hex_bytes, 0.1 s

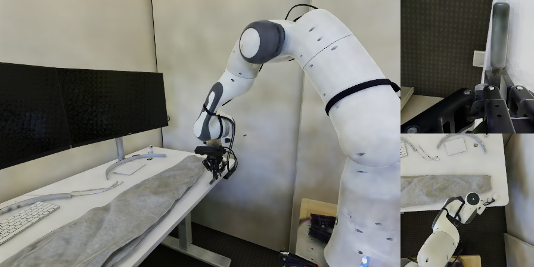R 64 434 905, 3 100 -2, -92 4 40, 9. Camera 447, -1 23 97, 100 3 0

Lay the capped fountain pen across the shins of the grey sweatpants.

86B7F97EE800800800FF3
